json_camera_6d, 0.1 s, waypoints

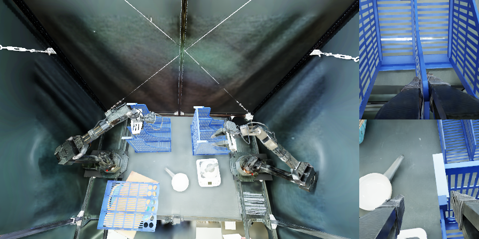R 182 114 811, -86 28 43, 1 -83 56, 35. L -233 54 933, 13 44 89, 5 89 -45, 4. Camera 1139, 2 -44 -90
{"right": {"position": [0.182, 0.114, 0.811], "rotation": [-0.517, -0.483, -0.707, 0.008, -0.828, 0.560], "gripper": 0.035}, "left": {"position": [-0.233, 0.054, 0.933], "rotation": [0.990, -0.106, -0.096, 0.051, 0.890, -0.454], "gripper": 0.004}}

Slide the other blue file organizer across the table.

{"right": {"position": [0.140, 0.168, 0.791], "rotation": [-0.414, -0.601, -0.684, -0.020, -0.745, 0.667], "gripper": 0.034}, "left": {"position": [-0.205, 0.043, 0.915], "rotation": [0.988, -0.093, -0.121, 0.030, 0.895, -0.444], "gripper": 0.000}}
